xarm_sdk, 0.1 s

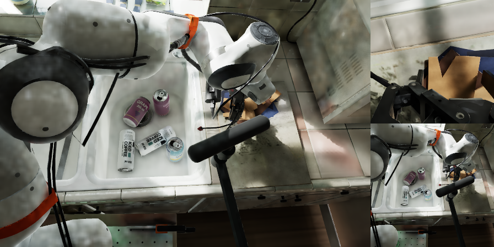R 432 -457 22, 0 -8 -100, 99 -13 1, 85. Camera 29 -212 740, 42 -11 -90, -1 -99 11
arm.set_servo_cartesian([431.7, -456.7, 21.8, 179.6, 4.5, 82.2])
arm.set_gripper_position(827)

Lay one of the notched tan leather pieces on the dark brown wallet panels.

arm.set_servo_cartesian([430.4, -457.1, 19.4, 179.6, 4.6, 82.2])
arm.set_gripper_position(833)
